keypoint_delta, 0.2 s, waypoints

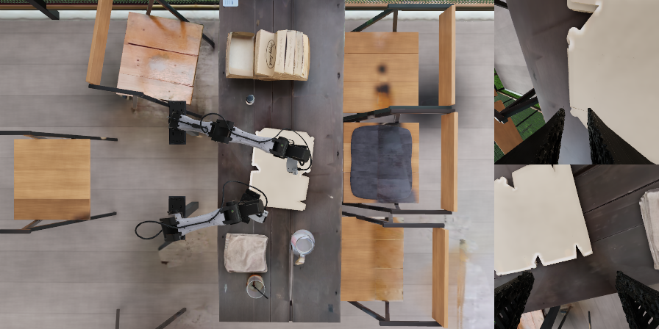R 5 1852 -177, 31 95 6, -39 18 -90, 94. L 241 1951 51, 50 86 -3, -86 50 12, 29. Camera 2029, -1 100 0, 100 1 0

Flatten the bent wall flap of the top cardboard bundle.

L469435521508498495515486495
